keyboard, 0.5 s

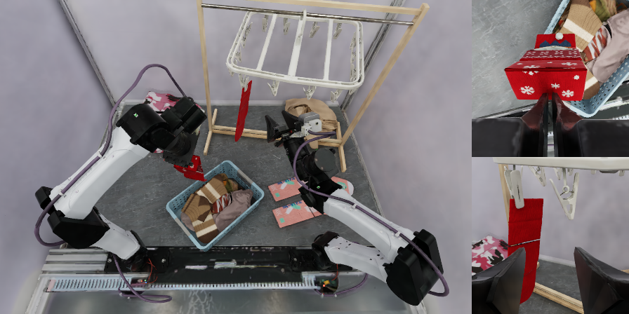R 129 517 508, -34 -38 86, 93 -1 36, 49. L -130 595 397, 10 88 47, 96 4 -27, 3. Camera 891, 2 82 57, 100 -2 0

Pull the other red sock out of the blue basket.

L> a27 f4 w50 k1 e1 j1 x3
